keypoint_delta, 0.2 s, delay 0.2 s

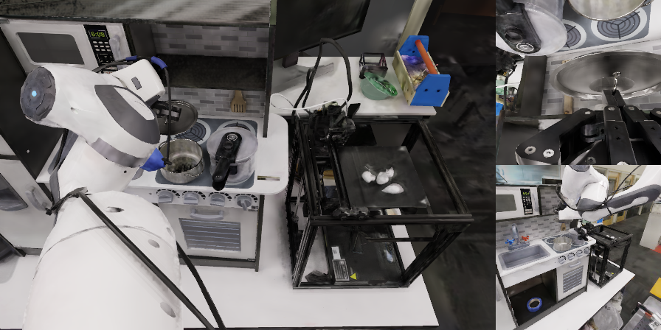R -168 512 585, 27 68 68, -93 0 37, 3. Camera 1249, 1 77 64, 100 -1 0

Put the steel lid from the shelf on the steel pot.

R493558503488499506496499501
